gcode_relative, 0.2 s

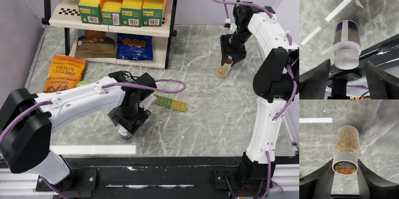R 467 -323 87, 16 0 -99, -1 -100 0, 39. L 171 111 85, -2 2 -100, -64 -76 0, 62. Camera -52 32 755, 45 -2 -89, -1 -100 2

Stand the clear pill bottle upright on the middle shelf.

T1 G91 G1 X-1.7 Y1.4 Z21.8 A0.0 B-0.3 C-0.1 S0.0
T2 G91 G1 X0.4 Y-7.6 Z25.5 A-2.5 B-3.7 C1.1 S77.6
